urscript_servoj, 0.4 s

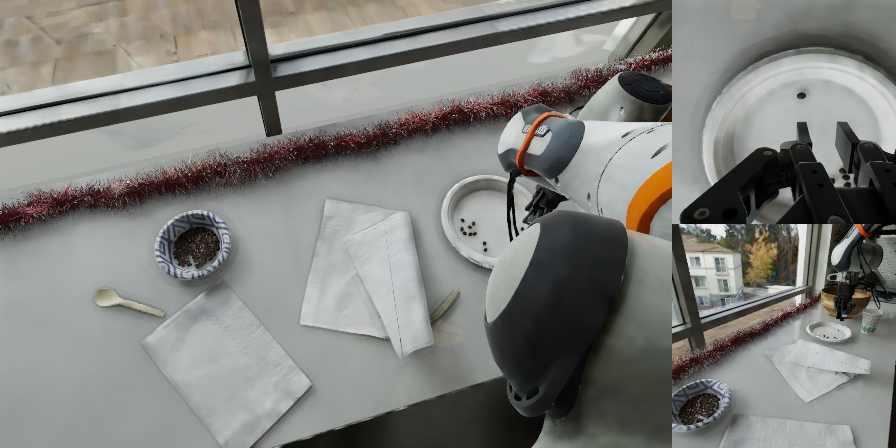R joints -31 24 0 -113 1 137 -96, 526 -315 79, 1 2 -100, -90 43 0, 26. Camera 144 92 826, 45 -2 -89, -5 -100 1
servoj([-0.5368, 0.4177, -0.0068, -1.9693, 0.0159, 2.3994, -1.6706])
rq_move(179)

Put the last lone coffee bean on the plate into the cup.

servoj([-0.5323, 0.4627, -0.0075, -1.9473, -0.0027, 2.4256, -1.6927])
rq_move(178)
